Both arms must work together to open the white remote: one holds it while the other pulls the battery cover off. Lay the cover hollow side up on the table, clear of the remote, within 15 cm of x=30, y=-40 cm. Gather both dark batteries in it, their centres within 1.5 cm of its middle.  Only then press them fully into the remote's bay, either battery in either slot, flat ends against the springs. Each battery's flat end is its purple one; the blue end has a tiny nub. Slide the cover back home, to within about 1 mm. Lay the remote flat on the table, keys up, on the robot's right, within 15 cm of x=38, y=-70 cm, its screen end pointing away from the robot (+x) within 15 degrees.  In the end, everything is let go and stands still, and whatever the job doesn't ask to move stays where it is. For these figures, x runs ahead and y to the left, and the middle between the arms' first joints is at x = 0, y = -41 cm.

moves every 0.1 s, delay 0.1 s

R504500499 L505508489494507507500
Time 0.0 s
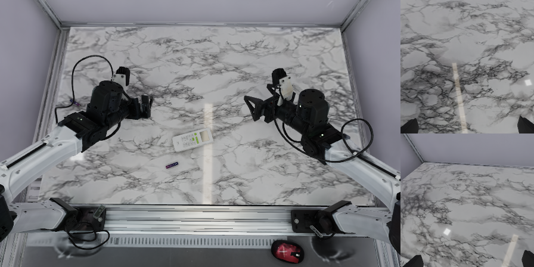C573 R542676340441539571581526553095 L449686340529567568596478481094

R508499498500498500500 L509516479489514514500
R514500499500499500500 L526517465483527523500
R518499500500500500500 L544512458480539528500
R512496498 L561505456480549529500
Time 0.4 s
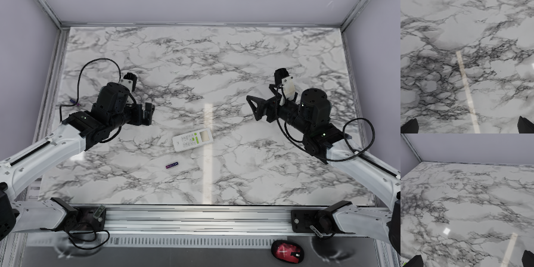C573 R544677341442541571582527551095 L452691334527578557595488472094

R505494497502498500500 L564506453480553529500
R500493496503497500500 L561516451479554529495
R499494496502497500500 L558522449479554528495
R499494497502497500500 L556524453481550524495
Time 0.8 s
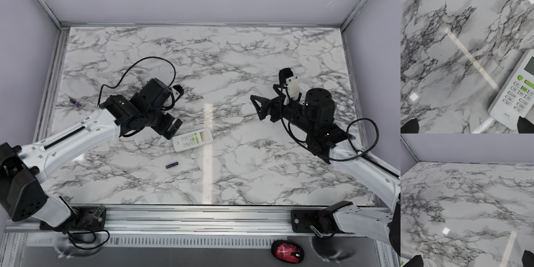C573 R547677341443541571582527550095 L475693323526592529572501431092

R500493497502498500500 L554522457483547521500
R500494498 L545509471490534512500
R500495499 L538497483495524505500
L518491490497513502500
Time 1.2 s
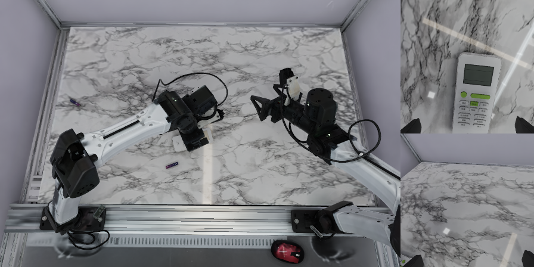C573 R547676340442540571581527552095 L494700314517598508537501407089

L507488495499508501500
L499493496498504501500
L497497495498503502500
L498497497498502501500
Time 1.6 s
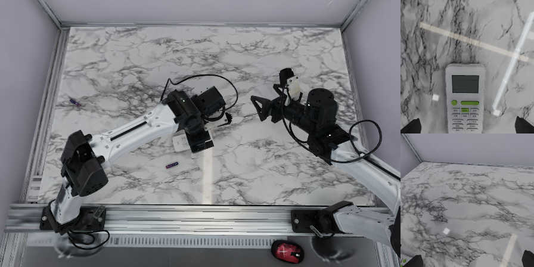C573 R547675340441540571581526552095 L498699313517598506531500405089

L500497497
L500497498
L502498499
hold
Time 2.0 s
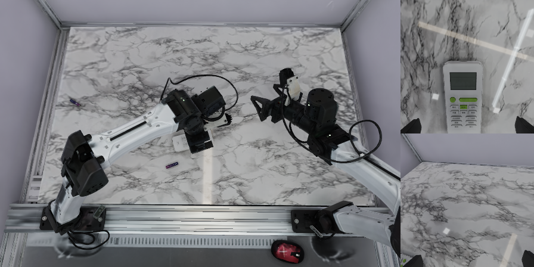C573 R547676340441540571581526552095 L497698312517599505529499404089

hold
hold
hold
hold
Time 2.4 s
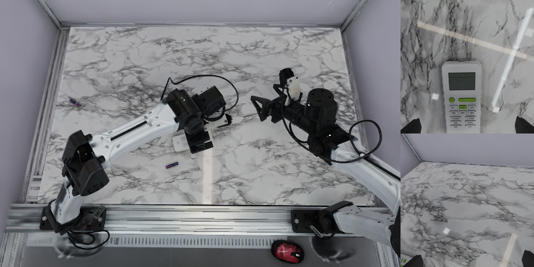C573 R547676340441540571581526552095 L497698312517599504529499404089

hold
L502502503501500499500
L504506505502501498500
L505515507502501498500
L505524509502501498500
L501532507
L497535506
L496530505
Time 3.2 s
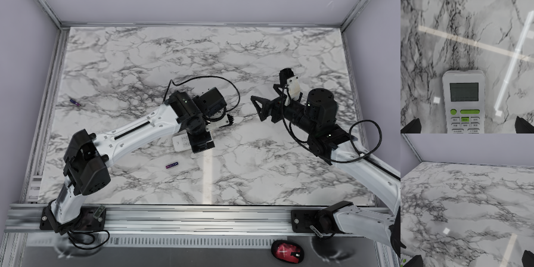C573 R547676340441540571581526552095 L499702313518598505527500404089

L497524506
L497520506
L497518505500499500500
L496516504
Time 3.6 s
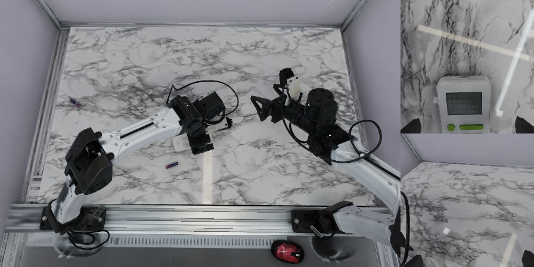C573 R547676340441540571581526552095 L499708314518598505527500404089

L496516503
L495516503
L495515502499499501500
L494516501
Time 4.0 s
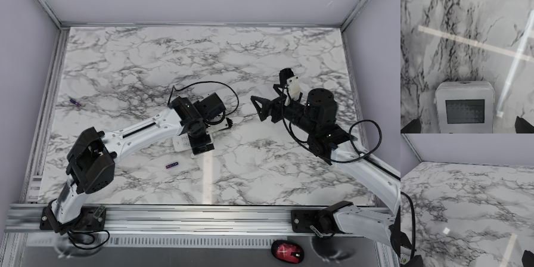C573 R547676340441540571581526552095 L499710314519598505527500404089

L493515501499499502500
L493512501
L493510501
L493510501
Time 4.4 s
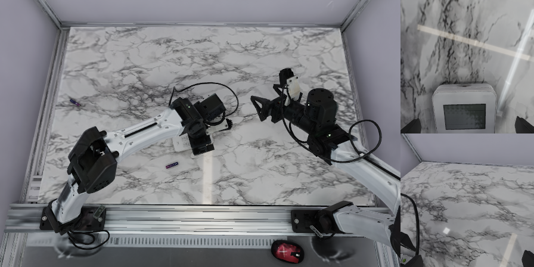C573 R547676340441540571581526552095 L499712314518598505527500404089

L493510501
L493510501
L494507502
L497503503
L499501503
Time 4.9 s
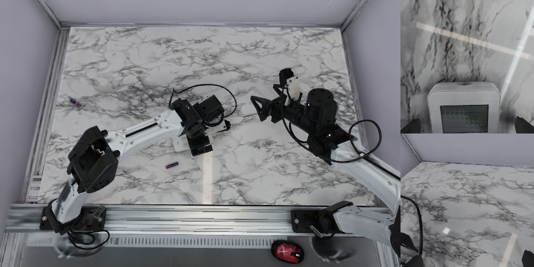C573 R547676340441540571581526552095 L498714314517598504528499404089

hold
hold
hold
hold
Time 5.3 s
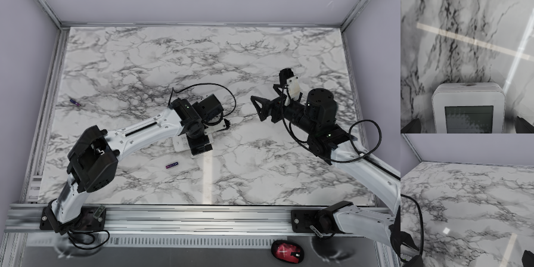C573 R547676340441540571581526552095 L498714314517598504528499404089

L499500499500500501492
L499500499500500501492
L499500499500500501484
L499500499500500501484
L499500499500500501484
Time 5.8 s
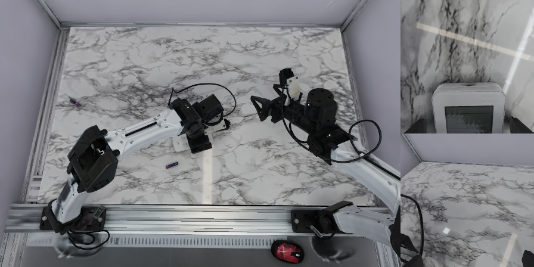C573 R547676340441540571581526552095 L498714314517598504528499404074

L499500499500500501484
L500500499499500501484
L500500499499500500484
L500499499499500500484
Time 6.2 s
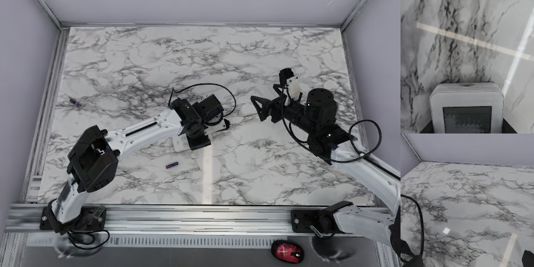C573 R547676340441540571581526552095 L498714314517598504528499404055

L500499499500500500492
L500499499500500501492
R504500495501497498500 L499497499500500501492
R507499489502495496500 L499494499
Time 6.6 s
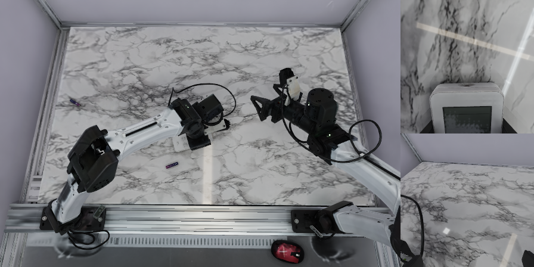C573 R547676340441540571581526552095 L498714314517598504528499404055

R518499481504493493500 L500486499
R526497471505490491500 L501478499499499500490
R533497463507490488500 L503472501498494498490
R535504457506490485500 L506467503497488495490
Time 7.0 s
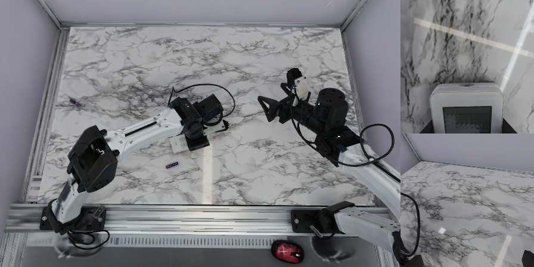C573 R553672339442539572581520555095 L496712313514599502528498404055

R522510455506491483494 L506469505492474493490
R510513456505493483494 L505471506486463491490
R489515461504494485494 L505472508481452489490
R476515466504496486500 L505475509478446489490
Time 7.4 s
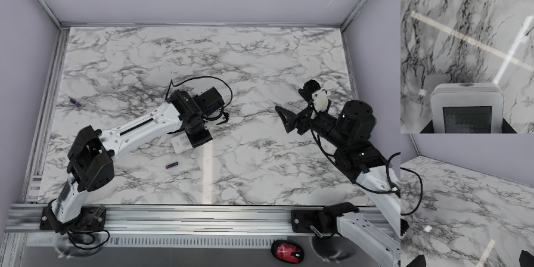C573 R561667329444537574581504559089 L497705314517598500546491412055

R463517472503497488500 L505477507475444490490
R461518477502499489500 L507477506474444490490
R462517481502501490500 L509475505472444491490
R462514484503501491500 L509474505471444491490
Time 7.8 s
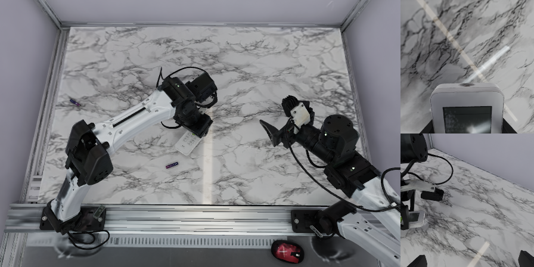C573 R548667320441539571575492566088 L497701317526596491581473448055

R461510487504502493500 L510473507469444492490
R459502489506502495500 L509473506468445493490
R456494491507501497500 L509472507467446494490
R454488492508501499500 L509472506465446495490
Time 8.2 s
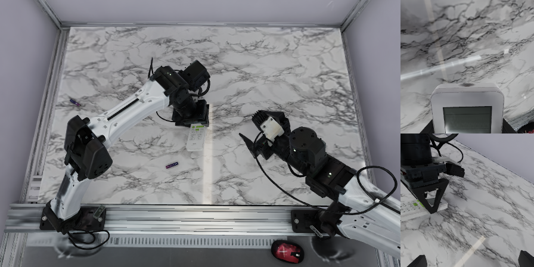C573 R533673313442545568570484570088 L498696320536592483593464502055

R455486492507500500500 L509472506465449495490
R456488490507500500500 L509472506466452496490
R466488491505499501500 L508476505472463496490
R474488491504499502500 L507478504478472495490
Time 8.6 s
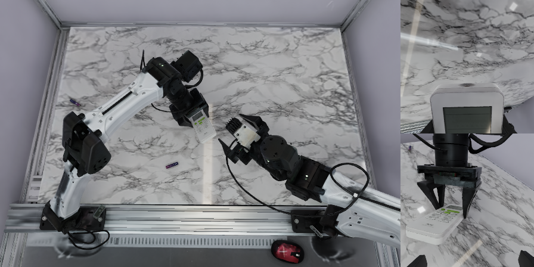C573 R518671310441544568566477572088 L499692323546586477580472553055

R487490495503500503500 L507482502486482495490
R493491498502501503500 L506485500491489495490
R497494499502501503500 L506486500495494495490
R497495499 L506487501497496495490
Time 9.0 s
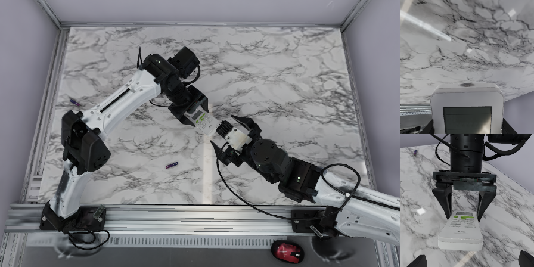C573 R514670309440542568565476572088 L500690324550583474569480570055

R497496498 L506487501498498495490
R497496498 L505487501499498495490
R498497498 L505487502499499495490
R499499498 L504489502500499496490
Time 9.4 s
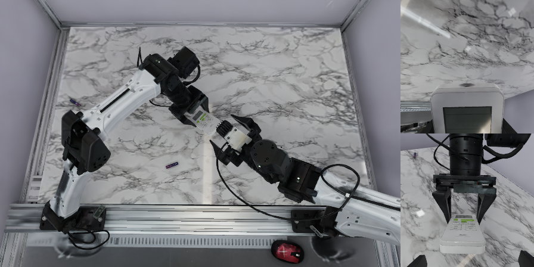C573 R514669309440541569566476572088 L500689323551582473567481572055

L503490503501499496490
L501494502
R501502499 L501496501
R501503499 L500496500
